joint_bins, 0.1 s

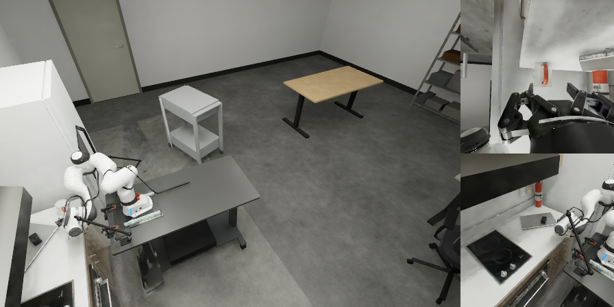R joints -64 80 75 -150 -130 44 146, 437 -77 88, 31 -87 -38, 94 34 -1, 82. Camera -183 1389 1584, -33 -68 -65, -90 44 0

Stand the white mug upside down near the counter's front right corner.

128 128 128 128 128 128 128 254
